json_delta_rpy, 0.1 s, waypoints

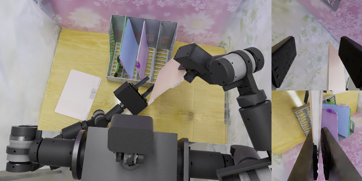R 315 -155 498, 30 33 -90, 32 85 42, 4. L 350 -56 207, 66 -71 22, 42 60 68, 51. Camera -12 -12 1239, 30 2 -95, 8 -100 1

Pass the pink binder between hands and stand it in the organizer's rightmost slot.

{"right": {"position": {"x": 0.2, "y": 0.2, "z": 0.1}, "rotation": {"roll": 0.3, "pitch": -0.2, "yaw": -0.2}, "grip": 0.00}, "left": {"position": {"x": -1.6, "y": -1.3, "z": -1.0}, "rotation": {"roll": -0.2, "pitch": 0.3, "yaw": -0.4}}}
